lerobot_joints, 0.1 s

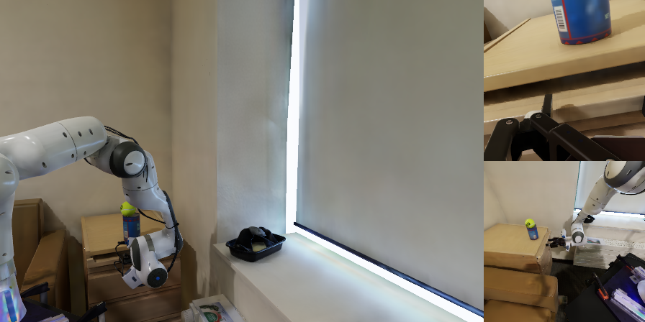R joints -12 73 11 -95 112 112 19, 646 189 -42, 55 82 -13, 79 -57 -22, 90. Camera -381 -818 529, 89 44 -12, 44 -90 1
{"j1.pos": -12.1, "j2.pos": 73.0, "j3.pos": 10.8, "j4.pos": -95.1, "j5.pos": 112.0, "j6.pos": 112.4, "j7.pos": 18.8, "grip.pos": 100}

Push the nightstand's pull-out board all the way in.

{"j1.pos": -10.9, "j2.pos": 74.8, "j3.pos": 11.4, "j4.pos": -92.4, "j5.pos": 113.7, "j6.pos": 114.0, "j7.pos": 18.9, "grip.pos": 100}
